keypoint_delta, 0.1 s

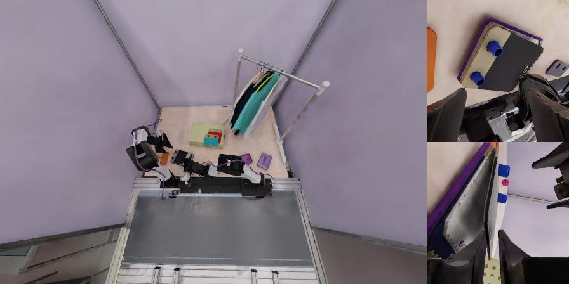R -251 913 331, -90 24 37, -23 -97 8, 14. L -370 854 402, 49 86 14, 82 -51 26, 69. Camera 962, -3 88 47, 100 3 0

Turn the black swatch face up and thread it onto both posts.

R509502523493516442490527442 L500500500504498501496502499
